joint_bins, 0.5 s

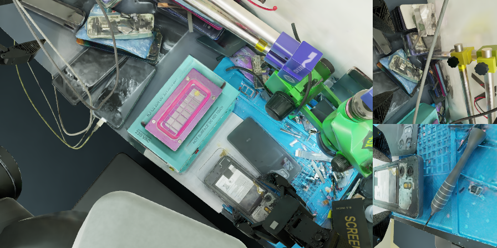R joints 11 -33 22 -128 -152 -33 -71, 266 -73 15, 1 61 -79, -100 1 0, 80. L joints 33 8 61 -139 2 44 -76, 268 450 186, 76 -30 -58, -37 -93 0, 92. Camera 172 15 1073, 12 10 -99, 62 -79 0

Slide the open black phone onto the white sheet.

128 128 129 127 127 127 129 197 128 128 128 128 128 128 128 255
